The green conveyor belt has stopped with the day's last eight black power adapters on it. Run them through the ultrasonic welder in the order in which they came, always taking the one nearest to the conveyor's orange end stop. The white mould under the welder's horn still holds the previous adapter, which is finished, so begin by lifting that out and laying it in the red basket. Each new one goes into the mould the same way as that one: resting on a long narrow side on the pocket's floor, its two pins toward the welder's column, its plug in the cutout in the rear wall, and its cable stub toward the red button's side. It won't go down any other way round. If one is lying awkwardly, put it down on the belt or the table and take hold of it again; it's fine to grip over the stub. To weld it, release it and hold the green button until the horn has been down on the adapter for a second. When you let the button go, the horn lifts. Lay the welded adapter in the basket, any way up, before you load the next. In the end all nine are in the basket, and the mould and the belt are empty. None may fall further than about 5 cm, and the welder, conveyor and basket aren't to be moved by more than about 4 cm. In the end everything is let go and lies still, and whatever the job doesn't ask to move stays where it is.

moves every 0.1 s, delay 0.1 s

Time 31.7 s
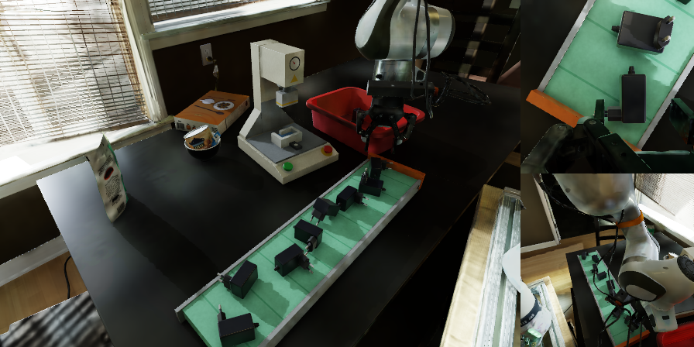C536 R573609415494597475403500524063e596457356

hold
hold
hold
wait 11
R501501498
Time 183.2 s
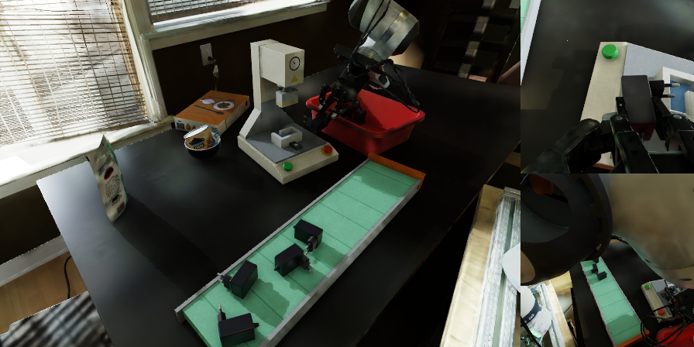C536 R538601453433562459438484576028e607485389

R451506530478515501490
R455505521483511501490
R465503512488506501490
R472500507491504501490
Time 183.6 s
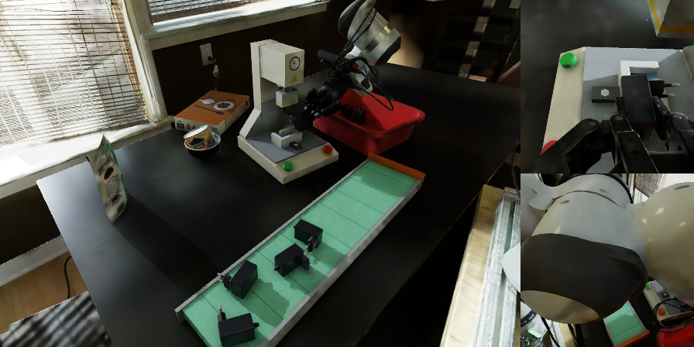C536 R528606461429557458447496585028e605498395

R479496503493502502490
R483494501493502502490
R486493499494502501490
R487493498494502501490
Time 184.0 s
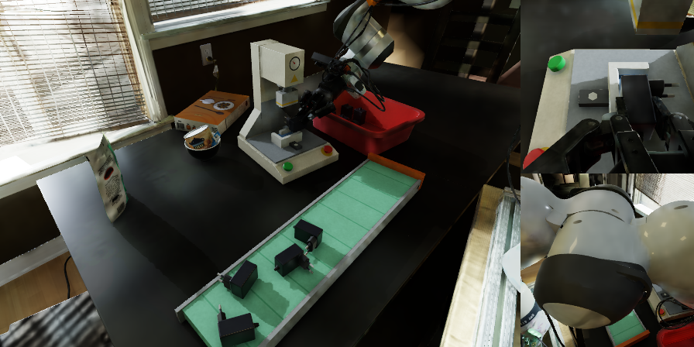C536 R525607463428556458447497585028e603502396

R488493497494502501490
R488493496494502501490
R489494496495501501490
R493496498
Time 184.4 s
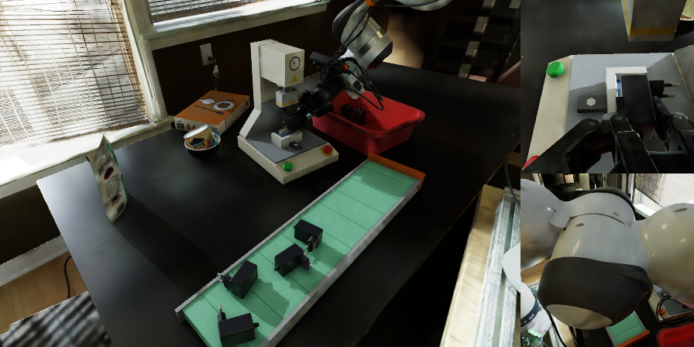C536 R523606462427553456448500586028e603503396

R497497499
hold
R502500500
R503500500
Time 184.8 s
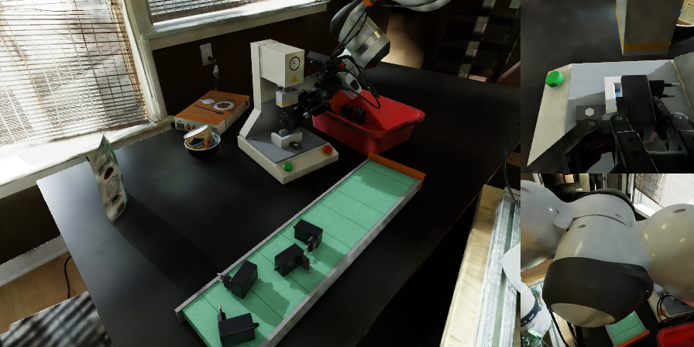C536 R522605462427552456449501586028e602503397

hold
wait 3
R498500498
R496501497
R490501493501498500490
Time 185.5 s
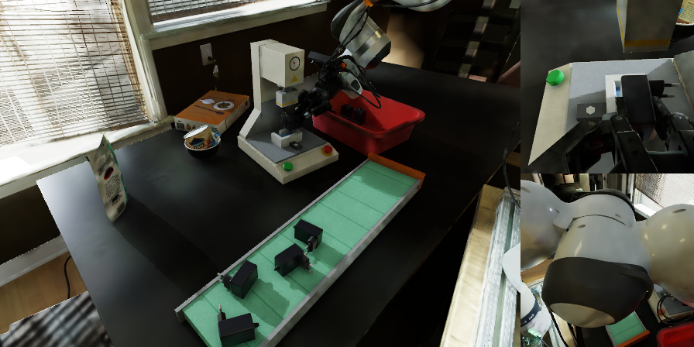C536 R522605462427552456448501586028e602503396

R486502490501497500490
R485503489501497500490
R487503490501497500490
R492503494
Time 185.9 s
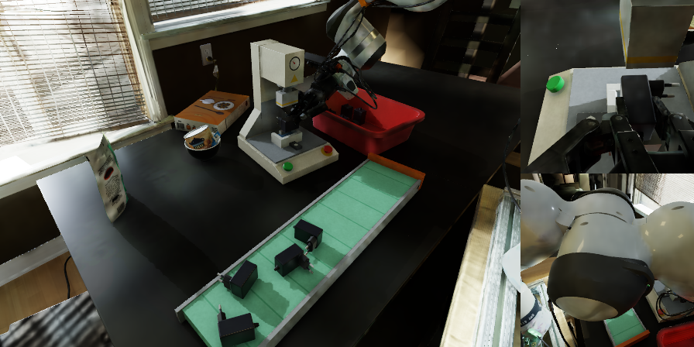C536 R517605459429552453446501584028e600503396

R497503498
R500503500
R502503501
R502503501
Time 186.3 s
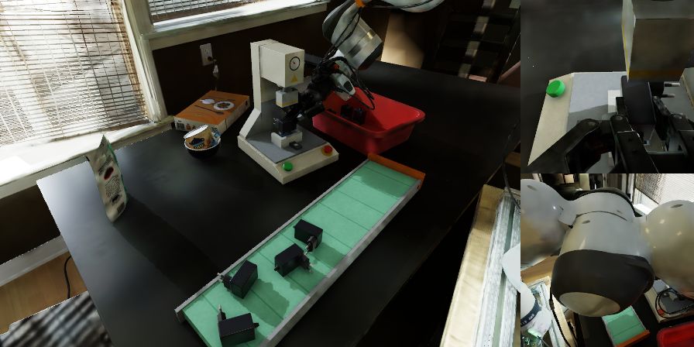C536 R517605458429552453445501584028e599504396

R502503501
R501504501
R501505501
R501508502
R500511502
R499513502
R497514502
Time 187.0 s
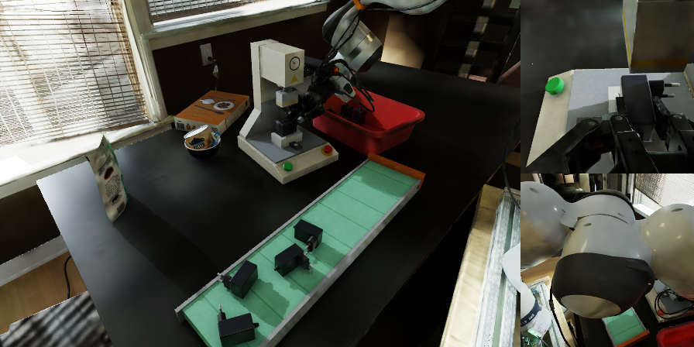C536 R517608458429552453446502584028e599505397

R497513502
R497512502
R497508502
R497505502
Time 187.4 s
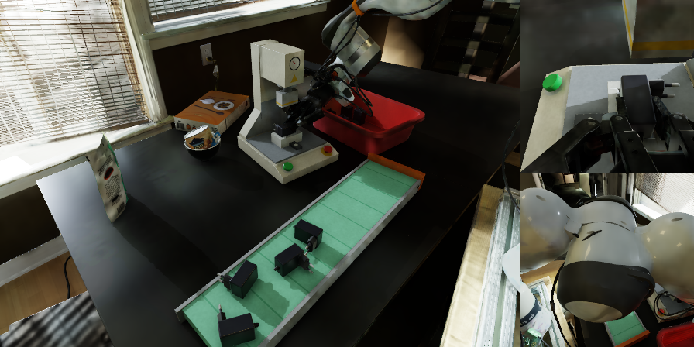C536 R516610458428552453446502584028e599507397

R498505502
R498505502
R498505502
R498505502
R498505502
R498505502
R499503501501500500520
R500501500500500500520
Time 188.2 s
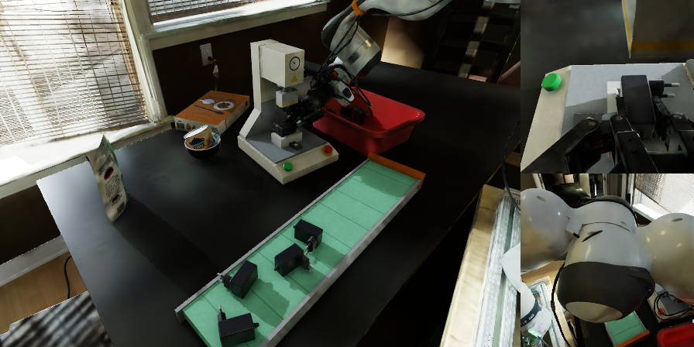C536 R516610458429552453446501584028e599507397

R500501500500500500520
R500500500500500500512
R504496502
R508493505
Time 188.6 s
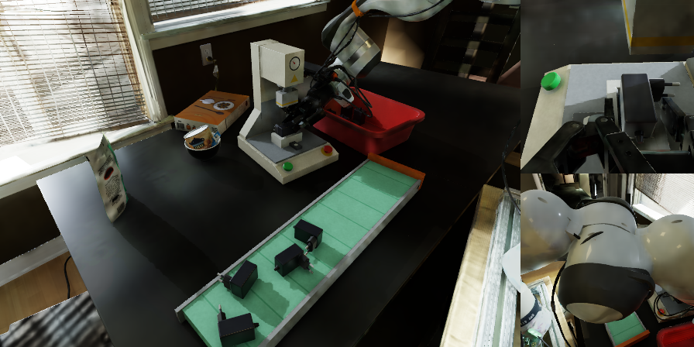C536 R516610459428552453446501584047e600507397

R519486509
R529480512
R543477498501499498500
R552475483501499496500
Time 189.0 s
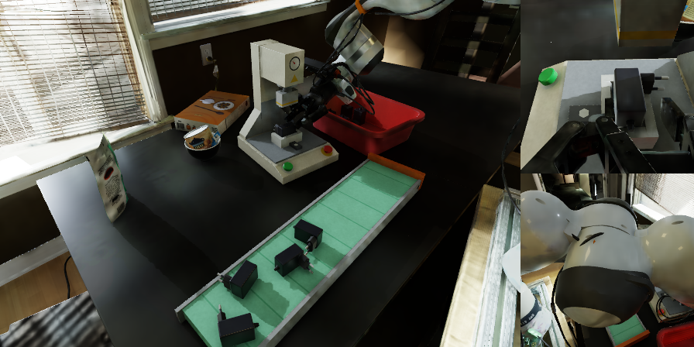C536 R523608463428553456448499585047e602504396

R557474459503498493460
R559474438504497491460
R553474421506498488460
R548475410507498485466
